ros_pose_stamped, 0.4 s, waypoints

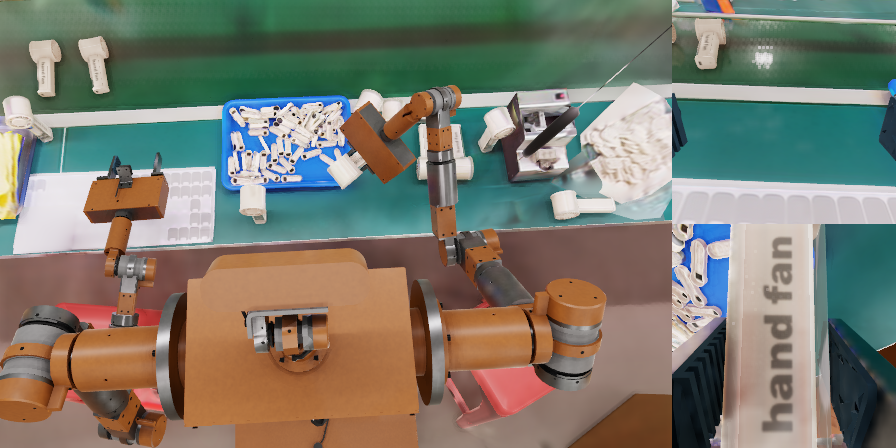R 438 -107 137, 1 41 -91, -76 -60 -27, 35. L 468 392 145, 94 1 -35, 2 -100 3, 88. Camera -49 -39 1253, 29 -2 -96, -5 -100 0
right_pose: {position: {x: 0.4376, y: -0.1071, z: 0.1366}, orientation: {x: -0.889, y: 0.407, z: 0.082, w: 0.191}}
right_gripper: {position: 0.0354}
left_pose: {position: {x: 0.4677, y: 0.3922, z: 0.1450}, orientation: {x: 0.821, y: 0.014, z: 0.570, w: 0.007}}
left_gripper: {position: 0.0880}

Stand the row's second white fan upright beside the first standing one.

right_pose: {position: {x: 0.3920, y: -0.0245, z: 0.1166}, orientation: {x: -0.749, y: 0.544, z: 0.241, w: 0.292}}
right_gripper: {position: 0.0238}
left_pose: {position: {x: 0.4677, y: 0.3920, z: 0.1429}, orientation: {x: 0.822, y: 0.014, z: 0.570, w: 0.007}}
